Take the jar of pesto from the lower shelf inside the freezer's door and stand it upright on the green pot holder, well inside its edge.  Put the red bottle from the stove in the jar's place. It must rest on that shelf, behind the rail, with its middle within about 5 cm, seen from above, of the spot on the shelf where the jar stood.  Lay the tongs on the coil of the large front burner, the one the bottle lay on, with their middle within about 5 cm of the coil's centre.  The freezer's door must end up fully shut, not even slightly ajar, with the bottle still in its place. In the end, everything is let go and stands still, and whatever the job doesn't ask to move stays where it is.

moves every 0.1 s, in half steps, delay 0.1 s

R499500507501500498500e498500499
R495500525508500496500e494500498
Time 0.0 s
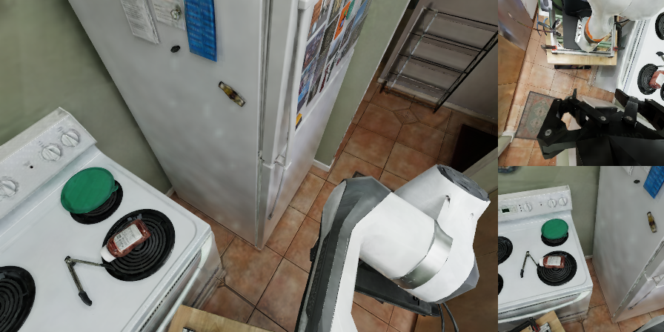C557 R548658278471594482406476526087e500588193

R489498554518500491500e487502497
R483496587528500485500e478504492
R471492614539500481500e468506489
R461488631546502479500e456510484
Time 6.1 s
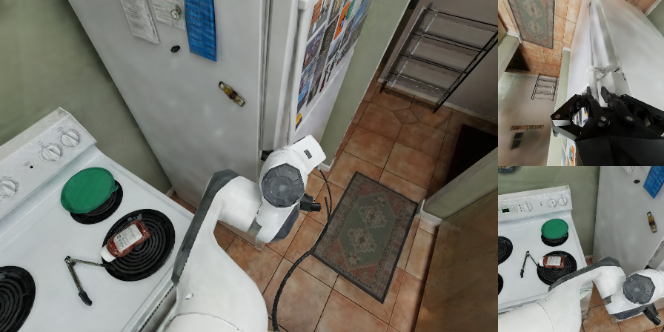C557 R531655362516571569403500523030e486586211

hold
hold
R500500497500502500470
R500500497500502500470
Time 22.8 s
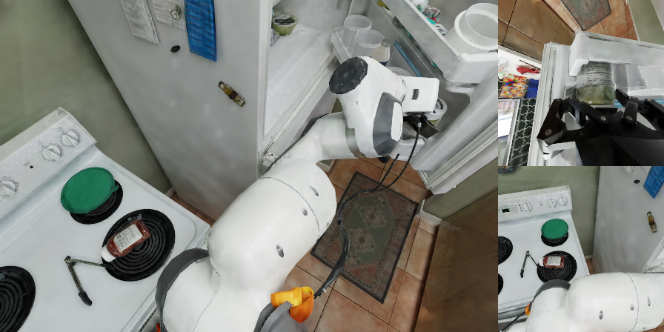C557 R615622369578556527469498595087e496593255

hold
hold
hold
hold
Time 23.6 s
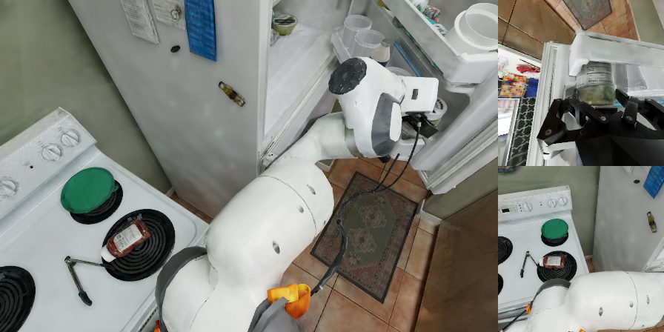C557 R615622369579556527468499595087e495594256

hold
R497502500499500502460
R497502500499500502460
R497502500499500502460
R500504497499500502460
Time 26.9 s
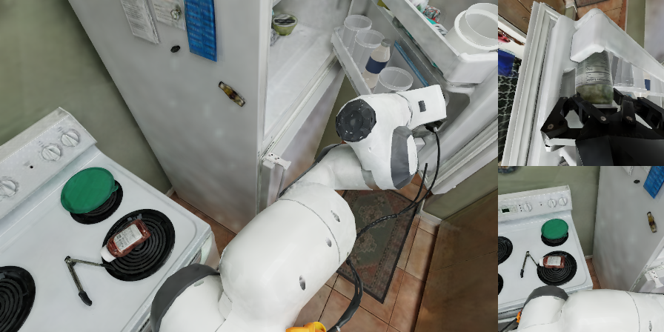C557 R613617371575541552439512578072e497590247

R479448513503472471490
R477448512502472473490
R474448512502470473490
R474446512502470473490
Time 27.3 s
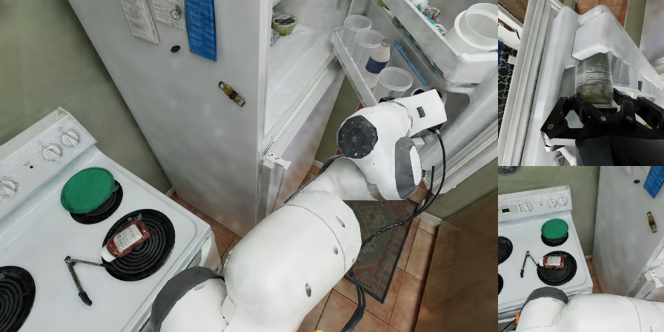C557 R612616371573536559433519572072e497589246

R473448511502470473490
R473448511503472471490
R470448511501472470490
R467446509503474468490
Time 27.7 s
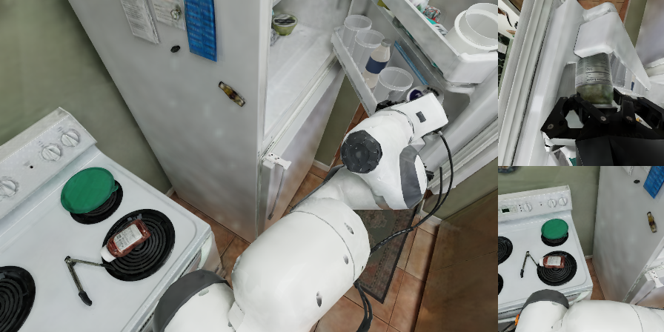C557 R610615371569532565428526564072e498589245

R464446509503474468490
R461446509504476467490
R458446510502478466490
R455446510504480464490
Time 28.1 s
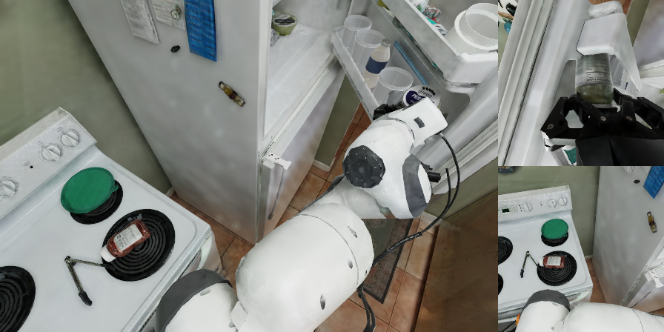C557 R609615370566527570425533557072e498589245

R453448510504482467490
R455450510504484470490
R455450510504484470490
R457448508506484471490
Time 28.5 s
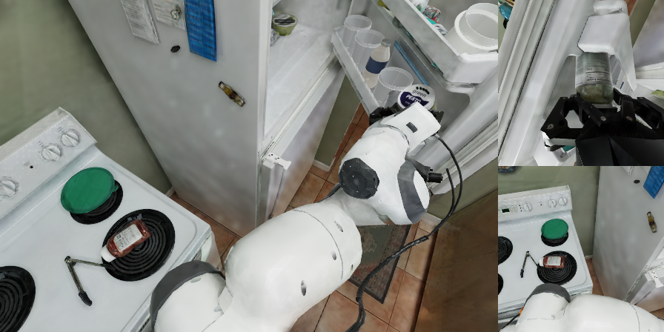C557 R606614370565522573426541553072e494591248

R457448508506486471490
R464450509506488477490
R468450510508490481490e473512517
R471448510508490484490e481508510
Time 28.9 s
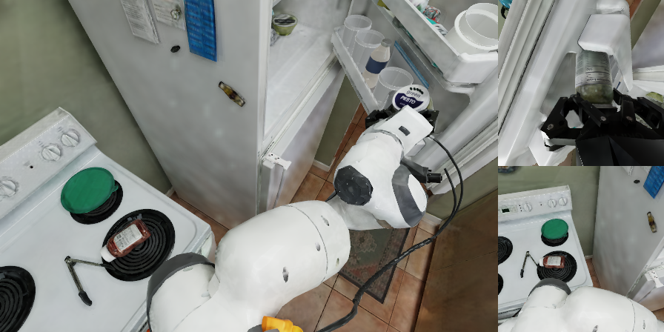C557 R603614370564518575428547550072e490592251

R473448511509490486490
R471452513509490489490
R471452513509490489490
R474456510509492489490
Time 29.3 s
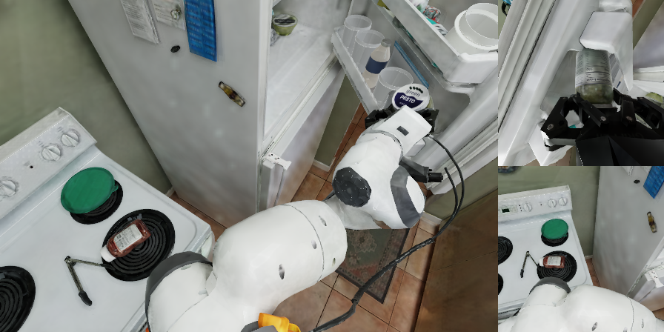C557 R603613370564516576428549550072e489593252

R480464509506494492490
R486476507504496495490
R493488505
R499492502
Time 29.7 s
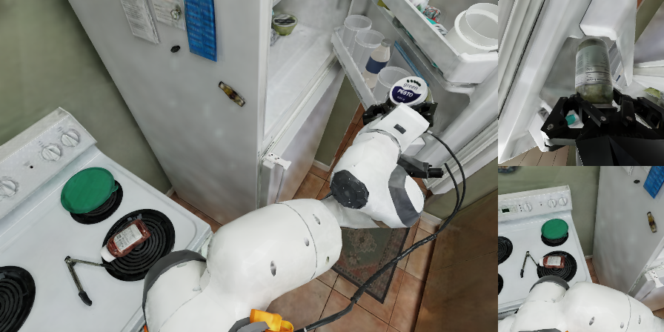C557 R600608371562512578429551549072e488593252

R503496500
hold
hold
hold
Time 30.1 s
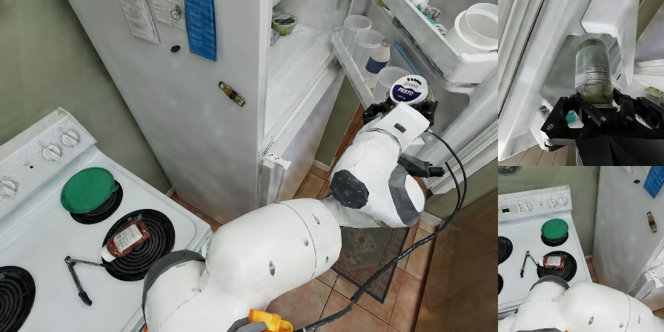C557 R600607371562511578429551549072e487593252

hold
R486482499502502507490
R471464497502504510490
R454444493504508517490
R445436491502510523490
R432456485503512528490
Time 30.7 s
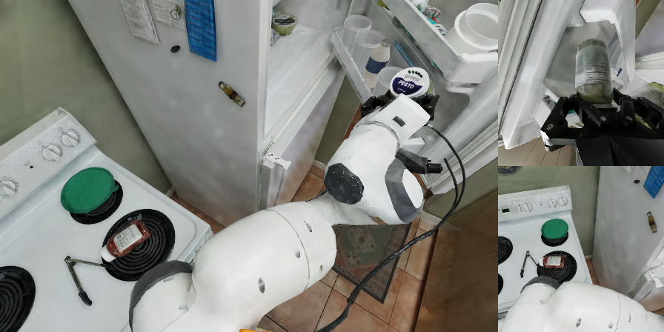C557 R595600370563511577429547552072e485592246

R424478479502512533490
R427504476500510531490
R422530472497508529490
R420550468495508525490
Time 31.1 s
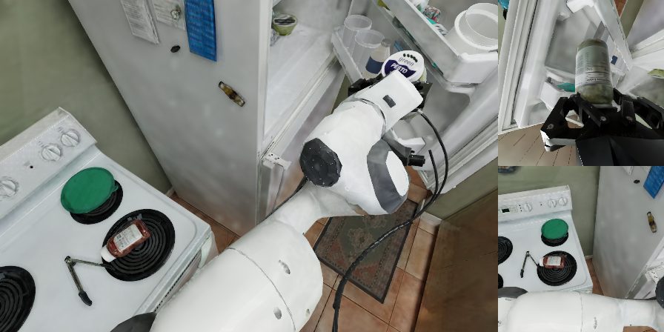C557 R584591367565516575426535557072e482588231

R415560461495508525490
R434556461495508519490
R429556457494506516490
R426556454492502516490
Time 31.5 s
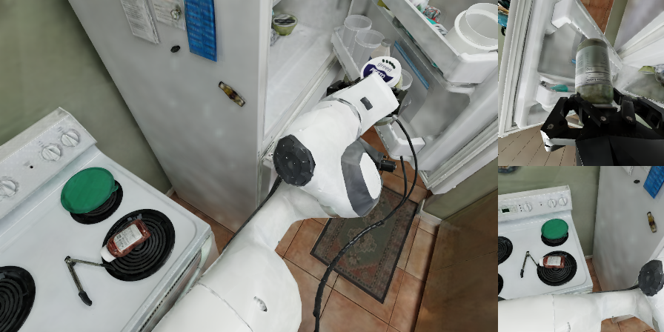C557 R572593365563523574422526558072e479588221

R417562452492500519490
R431556458490500515490e467514436
R427560460487496513490
R423562462485490511490
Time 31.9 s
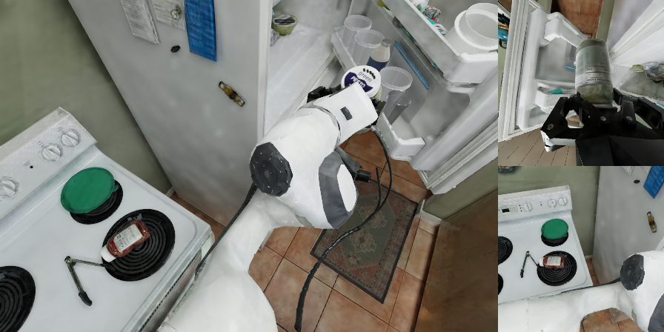C557 R561596362560528575420518557072e476589213

R415568461484486513490
R430564465485488508490
R427566466482486509490
R423568467482482509490
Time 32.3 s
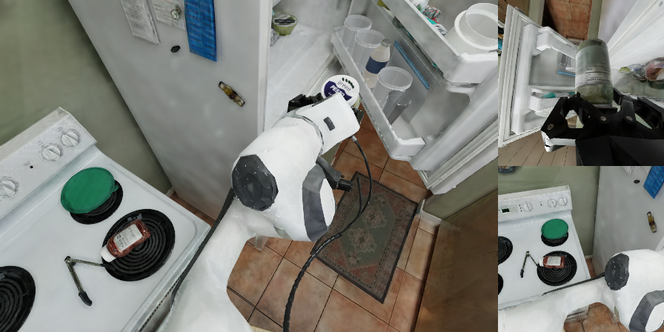C557 R550600359553533578415513552072e476590204

R412570466481478510490
R425564472482480509490
R422566472481478507490
R416568472481476507490
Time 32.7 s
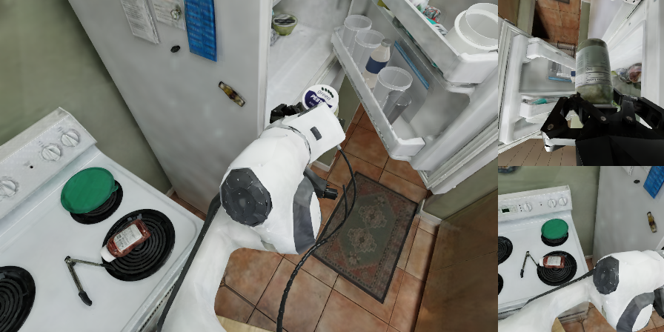C557 R540604356543539581410508543072e481591195

R405572473479472506490
R421566476482476503490
R417564478482474503490
R411564479483474502490
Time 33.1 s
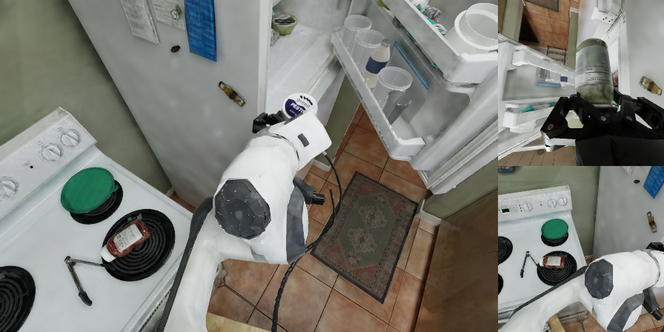C557 R529608354532544584406505533072e486591189

R402566481482472503490
R416560482484476500490
R413560483484476500490
R410560483486474499490
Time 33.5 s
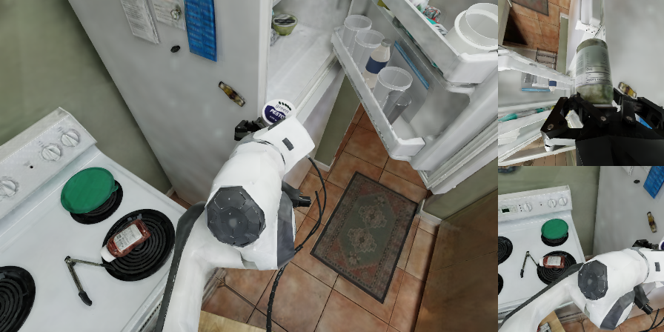C557 R517612353521548585403502523072e492592185

R399564484486472499490
R415558484487476497490
R412558484487476497490
R411558486487476497490
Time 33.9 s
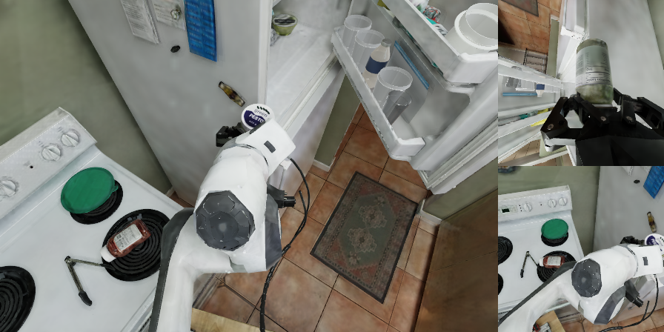C557 R505615353511550586401500513072e496592183

R401560485487474497490
R416556488488476495490
R412556490488476495490
R410558493489476494490
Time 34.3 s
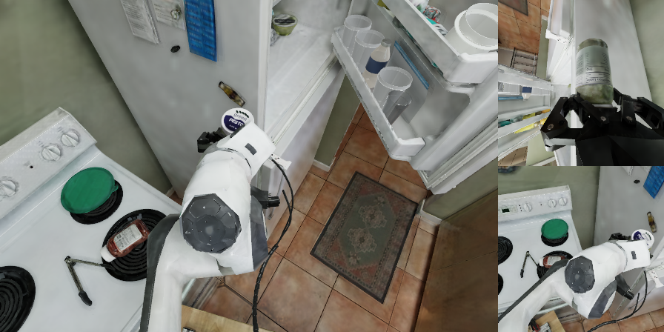C557 R494618352503552585400498504072e499592183

R399560497491474495490
R413556498491476495490
R409554500493476496490
R405552502494476495490
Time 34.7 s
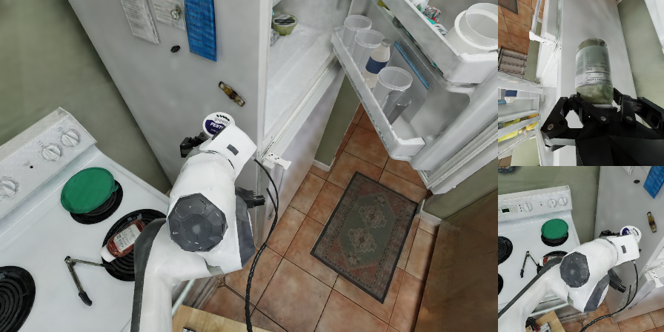C557 R482622352495554584400497495072e502591185

R394552503495474496490
R409548503495478493490
R405548505497476495490
R401548506497476495490
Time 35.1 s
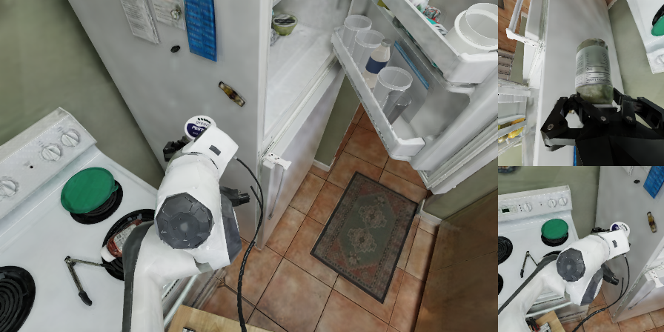C557 R471625353487555583401496487072e505590188

R390546508497474495490e495484547
R407542506497478495490
R403540508498478493490
R399540510498476493490
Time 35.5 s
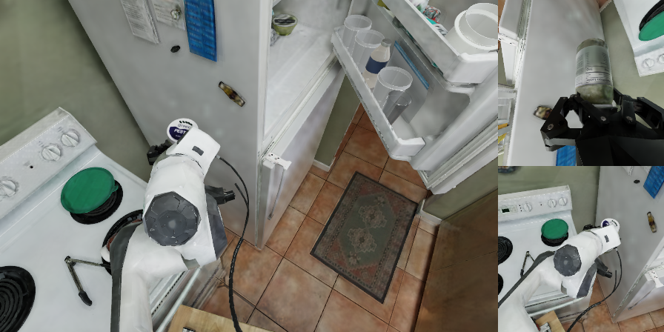C557 R459628353479555581402495479072e505588192

R389542509498474493490
R404540506498478493490
R400542508498478493490
R396544507498478493490
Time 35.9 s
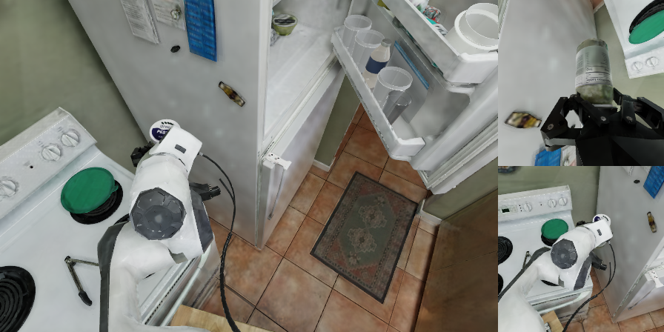C557 R448630355473554579404495471072e505587198

R386544507498474496490
R402542505498478496490
R400542505498478496490
R400544505499478494490
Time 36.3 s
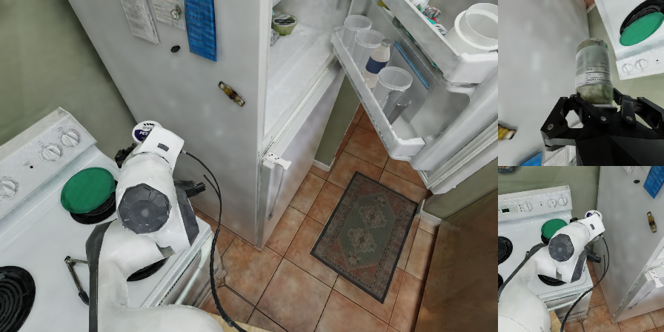C557 R436633356467554577407494464072e503585205

R390546505499476494490
R402542502499478494490
R398544501498478493490
R395546501499478494490
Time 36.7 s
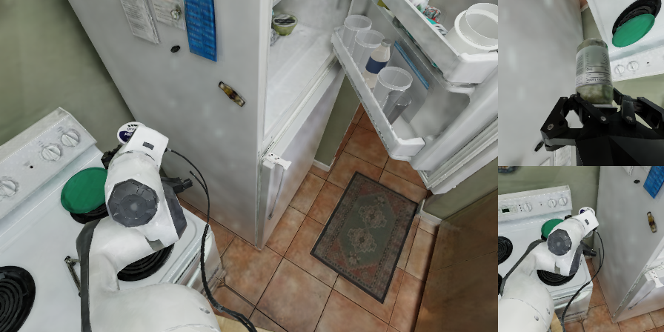C557 R425636357461554575410494457072e502584213

R387546502499476494490
R402544499499480494490
R398546498499478494490
R395548499499478494490
